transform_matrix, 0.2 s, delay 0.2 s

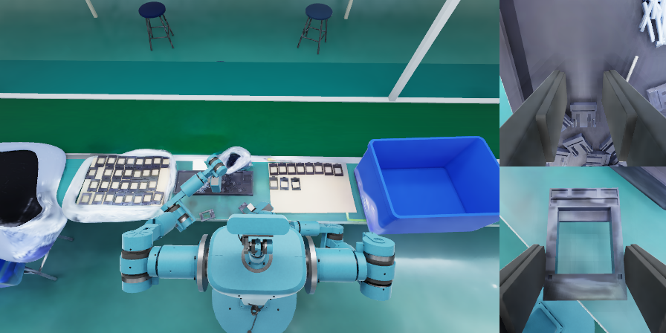R 350 34 45, 40 41 -82, 71 -71 0, 51. L 515 218 13, 0 0 -100, 100 0 0, 24. Camera -166 12 1403, 51 2 -86, 2 -100 -1
right matrix: 0.579 0.708 0.404 0.350 0.577 -0.706 0.410 0.034 0.576 -0.005 -0.818 0.045; gripper: 0.051
left matrix: -0.002 1.000 0.000 0.515 1.000 0.002 0.000 0.218 0.000 0.000 -1.000 0.013; gripper: 0.024

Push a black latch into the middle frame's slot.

right matrix: 0.578 0.709 0.403 0.350 0.578 -0.705 0.410 0.034 0.575 -0.004 -0.818 0.045; gripper: 0.040
left matrix: -0.003 1.000 0.001 0.515 1.000 0.003 0.001 0.213 0.001 0.001 -1.000 0.013
